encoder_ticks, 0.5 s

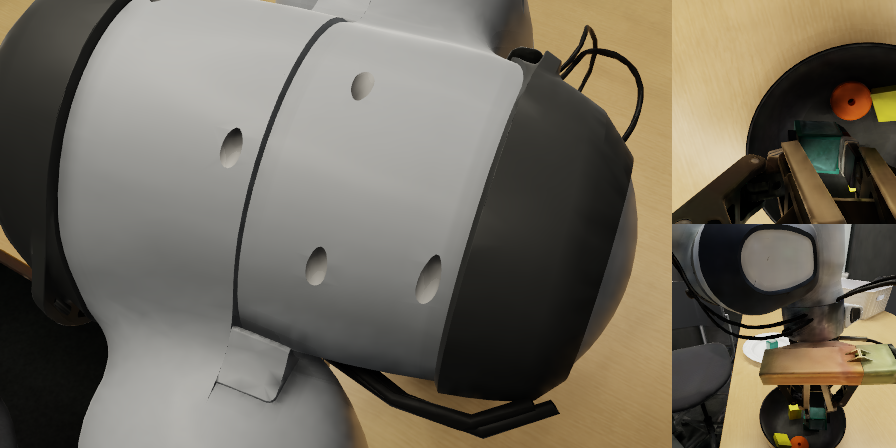R joints -25 -7 -7 -151 -15 148 -48, 366 -244 78, -1 -13 -99, -48 87 -11, 33. Camera -187 2 856, 63 -13 -77, -20 -98 0
1768,1963,1965,325,1874,3737,1503,33

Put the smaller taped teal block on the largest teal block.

1853,1940,2010,378,1954,3653,1427,0
